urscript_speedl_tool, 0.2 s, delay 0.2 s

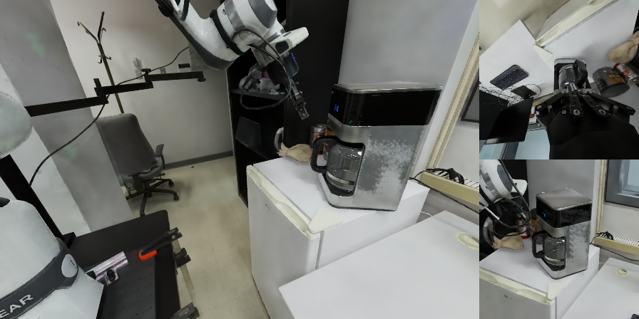R 179 119 540, 47 88 -2, 13 -4 99, 0. Camera 416, -3 42 91, 100 7 0

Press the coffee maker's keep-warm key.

speedl(in_tool([-0.019, 0.014, 0.037, 0.00, -0.03, 0.04]), a=5)
rq_move(255)
